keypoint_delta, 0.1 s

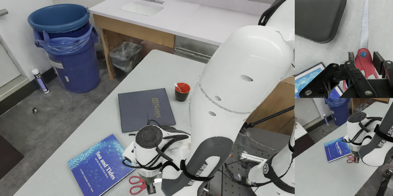R 4 746 244, 1 100 0, 19 0 -98, 33. Camera 809, 0 73 68, 100 0 0

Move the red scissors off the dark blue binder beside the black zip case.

R498516500505499468492500533
